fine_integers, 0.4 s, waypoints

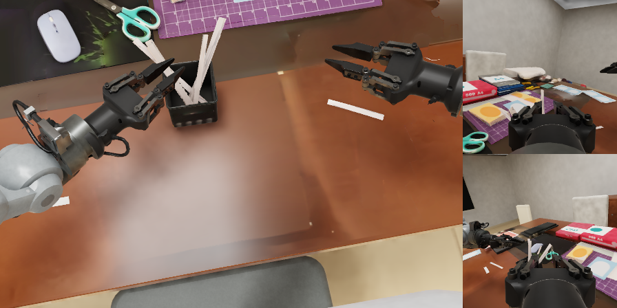R 484 -233 260, 55 79 -26, 79 -60 -15, 28. L 537 8 197, 58 -80 -14, -79 -60 14, 25. Camera 113 -11 1061, 29 -5 -95, -17 -99 0
48421,-23342,25992,-19114,-8192,-13599,2826,53732,765,19710,18061,-7687,14674,2481

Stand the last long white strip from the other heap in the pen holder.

48430,-23327,25988,-19108,-8183,-13600,2888,50599,4868,22155,18031,-7668,14654,2562
